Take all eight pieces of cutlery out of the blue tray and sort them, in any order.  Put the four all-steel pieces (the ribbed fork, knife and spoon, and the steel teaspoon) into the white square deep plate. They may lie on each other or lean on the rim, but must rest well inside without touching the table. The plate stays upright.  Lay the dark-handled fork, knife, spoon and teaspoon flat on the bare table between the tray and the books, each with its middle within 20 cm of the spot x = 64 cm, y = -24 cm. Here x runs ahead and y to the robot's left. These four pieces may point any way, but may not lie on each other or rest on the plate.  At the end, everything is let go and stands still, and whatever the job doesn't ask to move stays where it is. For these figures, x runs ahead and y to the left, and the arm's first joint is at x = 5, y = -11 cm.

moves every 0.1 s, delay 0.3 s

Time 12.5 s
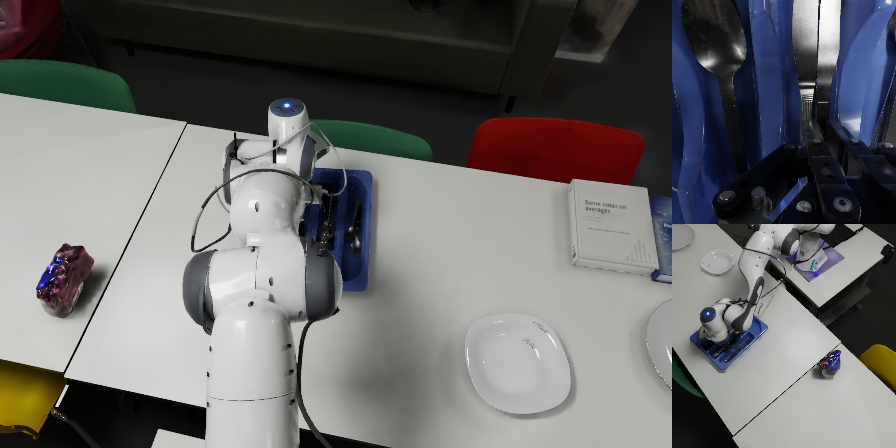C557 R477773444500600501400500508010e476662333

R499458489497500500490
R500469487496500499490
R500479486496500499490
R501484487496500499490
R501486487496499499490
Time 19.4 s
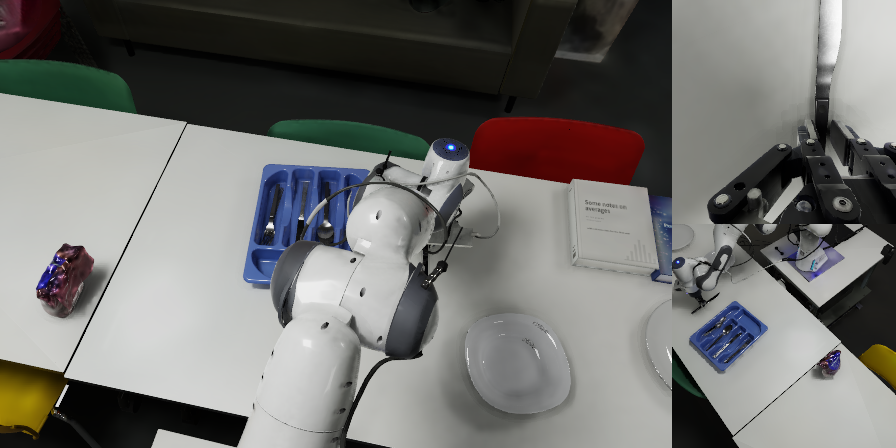C557 R556773416500600499400500507019e507651323

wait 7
R500489499
R500478499
R499464499
R498452498
R488450498
R478452498497500501500
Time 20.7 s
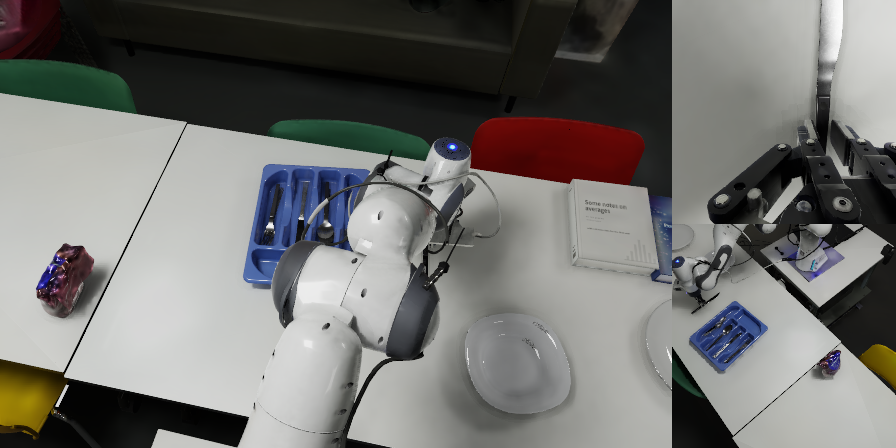C557 R557772417500600501400500507019e507650323

R465466499496500501500
R455479501496501501500
R450490502496502501500
R449496502496502500500
R451497501496502500500
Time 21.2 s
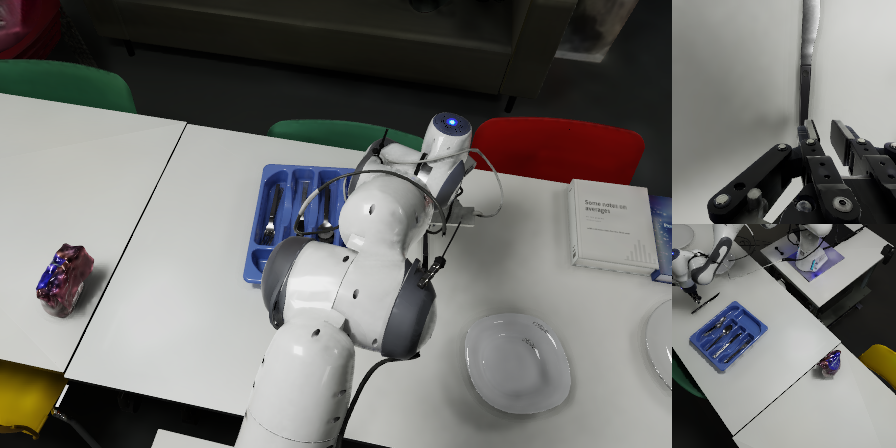C557 R553758421500600503400500505019e504645321

R454495501496503500500
R456495502497503499500
R457494503497503499500
R458495503497503499500
R458496504497503499500
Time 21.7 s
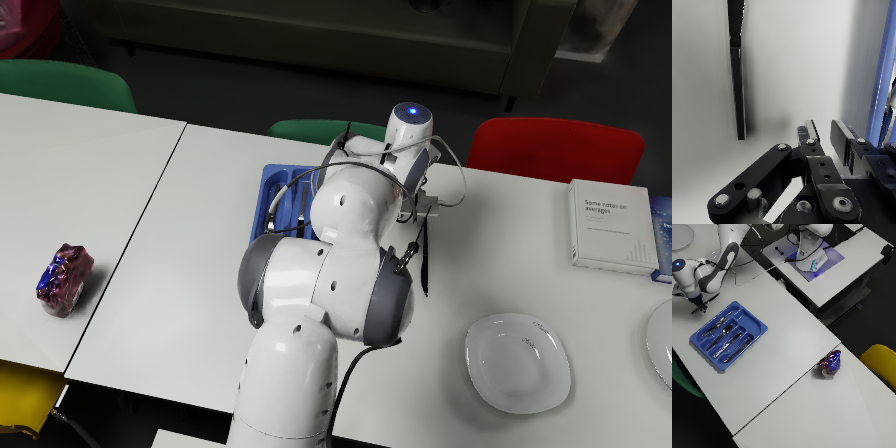C557 R534758427499600502400499505019e498644323

R458497505497502498500
R459498506497502498500
R460498508497502498500
R461499510497503497500
R462500511497503497500
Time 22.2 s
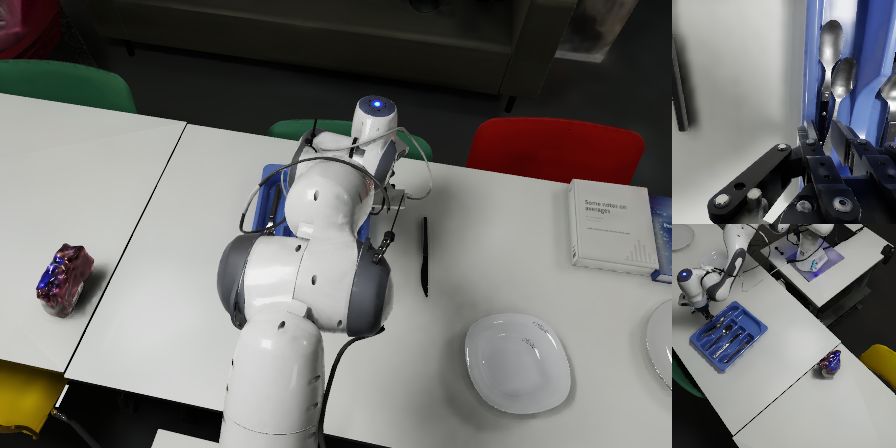C557 R517758431498600502400498505019e491644324

R462502512497502497500
R462503512496502497500
R464504513496502497500
R476503509496502497500
R480502508497502497500
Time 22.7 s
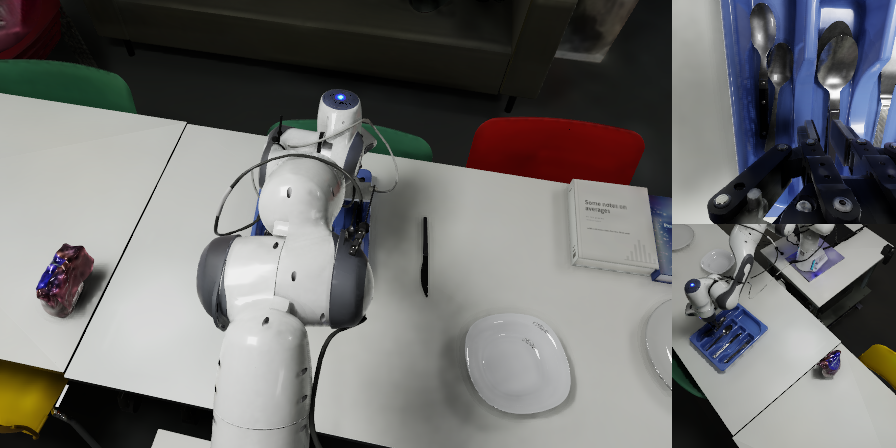C557 R500758436498600503400497505019e485645326

R483502507497503497500
R484501506497503497500
R486501505497503497500
R488500504497502497500
R490500503497502497500
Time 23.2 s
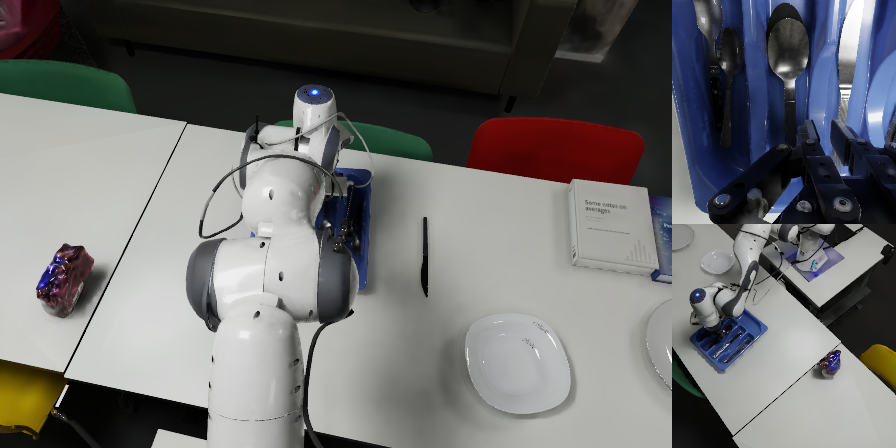C557 R488760440497600502400497505019e481649328

R493500502497502496500
R494500501497502496500
R494500501496502496500
R494500501496502497500
R495500501497502497500
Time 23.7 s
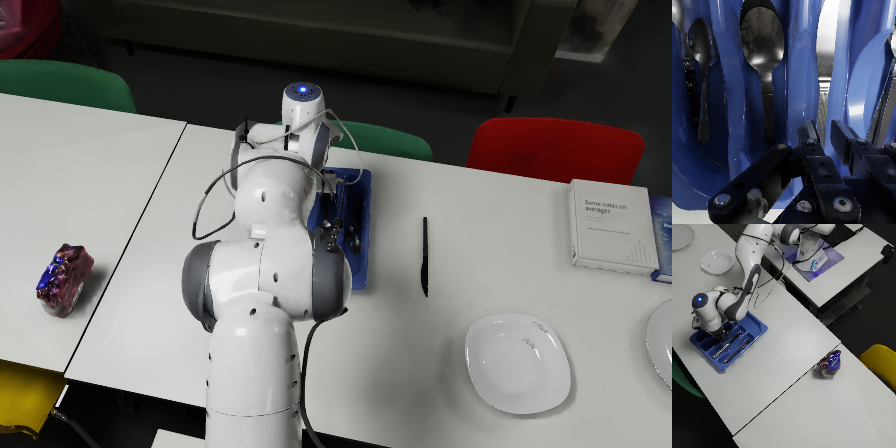C557 R483760443497600503400497505019e479651329

R498500500497503497500
R500500498497503497500
R501499497497502497500
R502499497497502497500
R502498496497502497500
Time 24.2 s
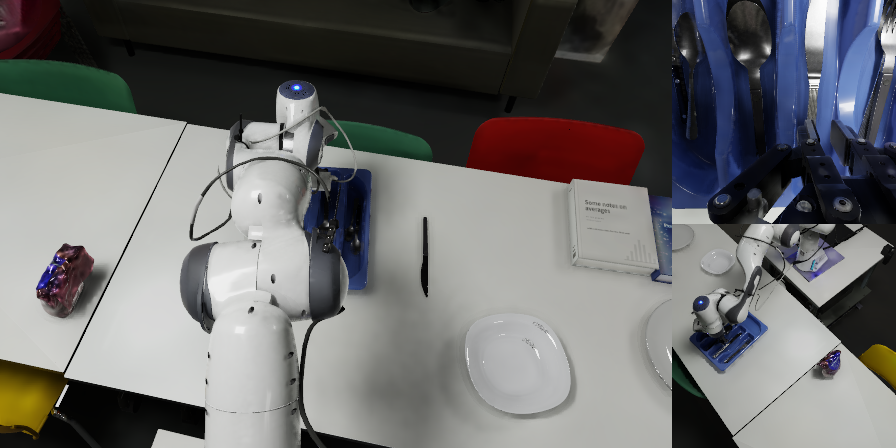C557 R480760444497600502400497505019e478653330

R502498496497502497500
R501499497498502497500
R500499499498501498500
hold
hold
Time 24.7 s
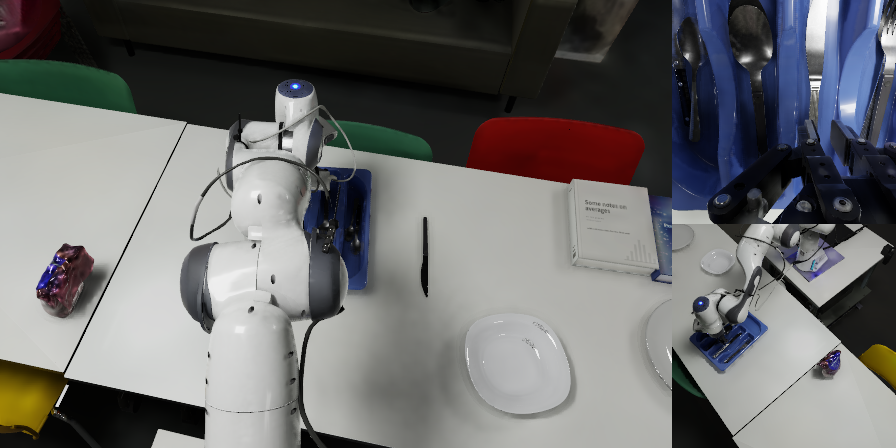C557 R480760443498600501400498506019e478654330

hold
hold
hold
hold
hold
